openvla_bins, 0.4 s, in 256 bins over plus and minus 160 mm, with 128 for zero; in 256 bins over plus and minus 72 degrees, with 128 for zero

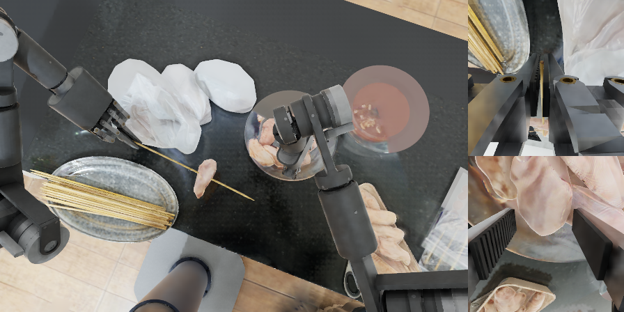R 167 4 804, 27 15 95, 45 -89 1, 51. L -227 -32 739, 40 49 77, 43 -85 32, 3. Camera 832, 0 -17 -99

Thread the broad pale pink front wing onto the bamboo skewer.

128 128 127 128 128 127 161 128 128 128 128 128 128 0
